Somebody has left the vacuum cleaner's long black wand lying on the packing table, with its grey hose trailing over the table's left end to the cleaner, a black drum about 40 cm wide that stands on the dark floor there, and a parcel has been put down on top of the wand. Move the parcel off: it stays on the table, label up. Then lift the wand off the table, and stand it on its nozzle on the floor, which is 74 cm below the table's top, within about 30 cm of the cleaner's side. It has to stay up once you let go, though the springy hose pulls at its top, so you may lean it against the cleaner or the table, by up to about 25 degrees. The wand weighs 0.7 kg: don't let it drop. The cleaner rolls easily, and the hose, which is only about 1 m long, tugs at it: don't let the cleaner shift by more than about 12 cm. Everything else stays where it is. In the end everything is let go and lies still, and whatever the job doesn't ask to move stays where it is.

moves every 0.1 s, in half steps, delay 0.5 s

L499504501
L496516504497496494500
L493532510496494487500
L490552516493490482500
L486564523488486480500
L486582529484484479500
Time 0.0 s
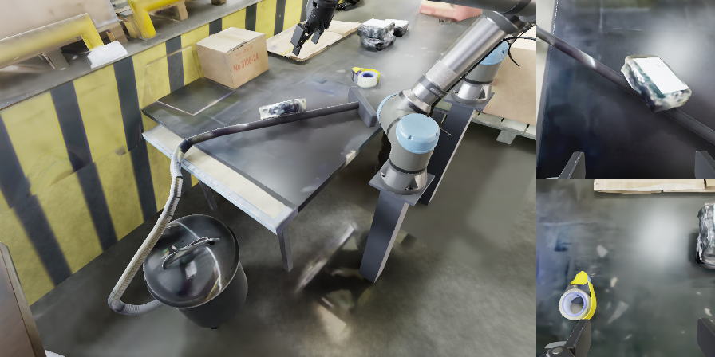C546 R651583612464587533569501573088 L516589472469589535570496571088

L489596537480482478500
L494606544477480478500
L500614552471478481500
L505620555470478485500
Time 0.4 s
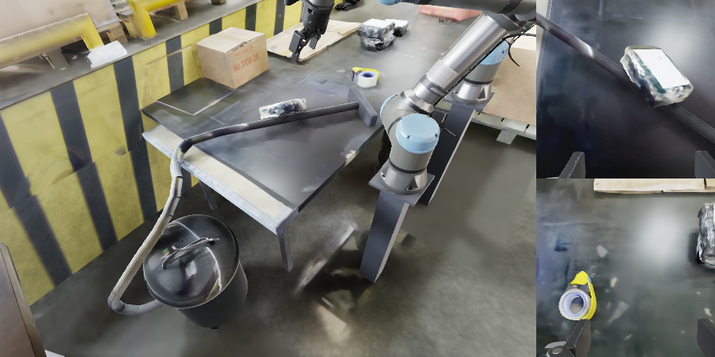C546 R651583612464587533569501573088 L515595474475592530566493575088

L514624558467478491500
L521624559466480498500
L528620560463482504500
L532616559466484509500
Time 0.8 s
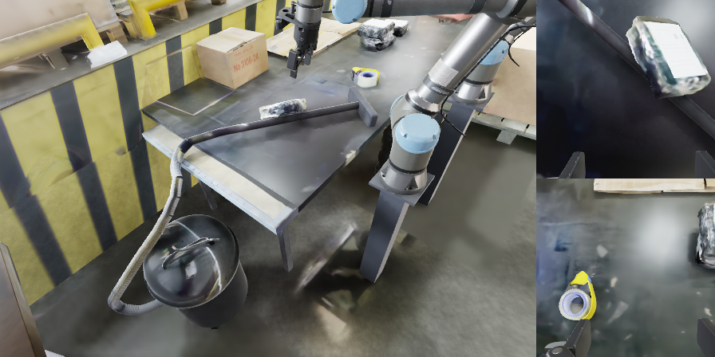C546 R651583612464587533569501573088 L513613481486598515556495583088

L538608556469484515500
L541598550472488518500
L540586542476490519500
L536574535481494517500
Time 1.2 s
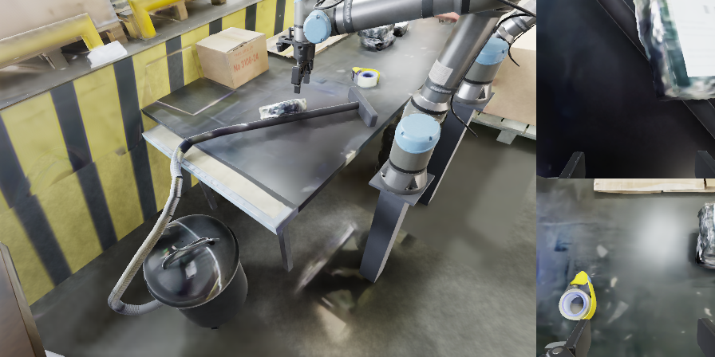C546 R651583612464587533569501573088 L516636492490599492544511589088

L532560528486496517500
L526544522490498513500
L516526512495498509500
L507512504
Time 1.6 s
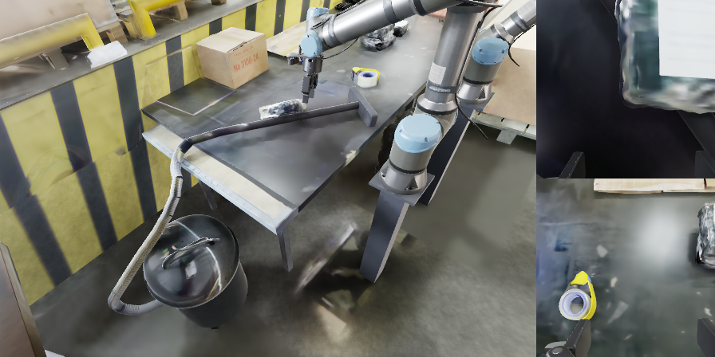C546 R651583612464587533569501573088 L523655502483594472533532589088

hold
hold
hold
hold
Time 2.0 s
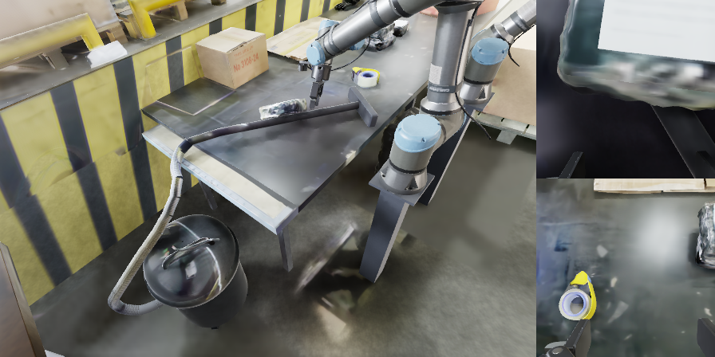C546 R651583612464587533569501573088 L528665507474590464527543586088

L492506506
L482512510
L473514513
L471514513
L471514513
L475512512
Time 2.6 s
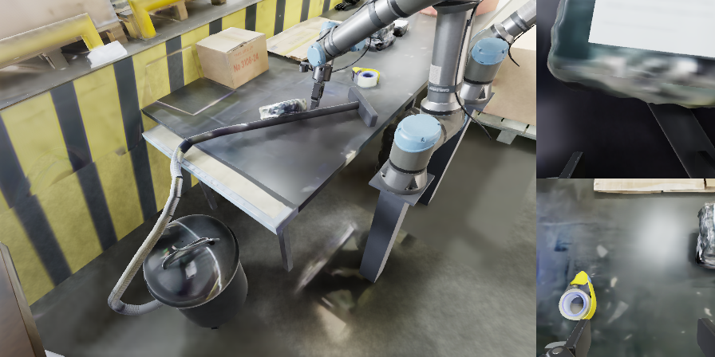C546 R651583612464587533569501573088 L529667507474589463527544586088

L473510510
L472508512
L469508515
L469506515
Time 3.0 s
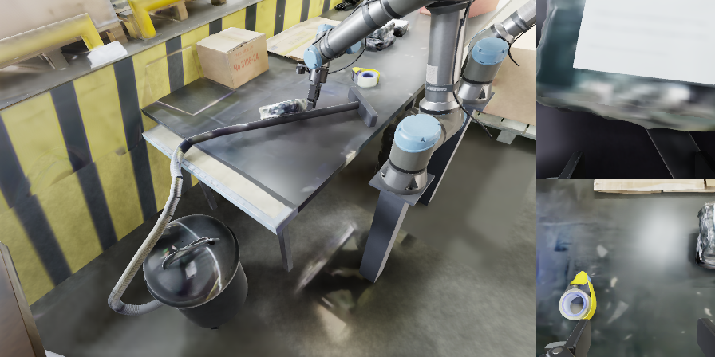C546 R651583612464587533569501573088 L525669509474589463527544586088

L469506515
L469508512
L469508512
L478506509
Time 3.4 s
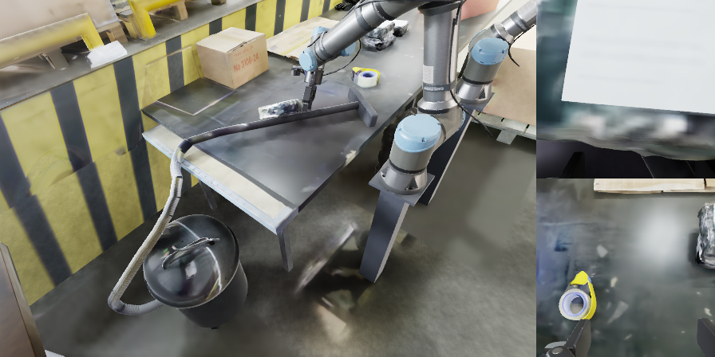C546 R651583612464587533569501573088 L520671511474589463527544586088

L479504510
L475504512
L468506513
L468508513
